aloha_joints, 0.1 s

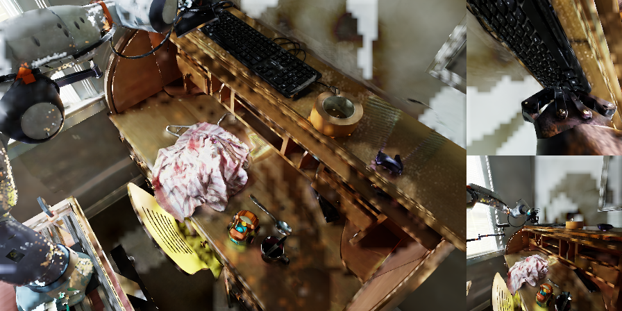R joints 27 26 -9 -77 -7 147 -31, 807 279 453, 68 11 -72, -63 60 -50, 0. Camera 293 -465 978, 35 44 -83, 79 -62 0
[0.479, 0.455, -0.159, -1.346, -0.125, 2.564, -0.536, 0.00]

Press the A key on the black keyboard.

[0.480, 0.454, -0.160, -1.365, -0.127, 2.597, -0.530, 0.00]
